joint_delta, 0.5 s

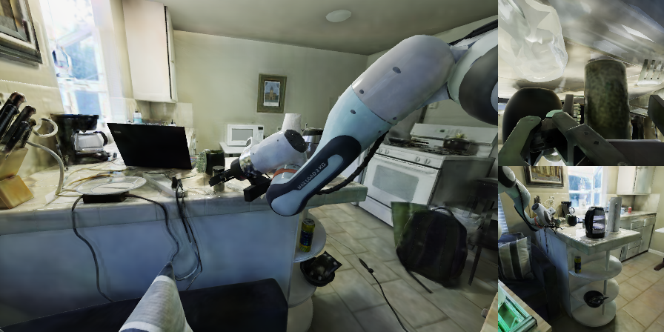R joints 49 42 -28 -103 -12 198 28, 746 376 42, 79 29 -54, -36 93 -2, 74. Camera 134 617 293, 82 -49 -28, -50 -86 4

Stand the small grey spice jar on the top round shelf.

R472521522534500500506501
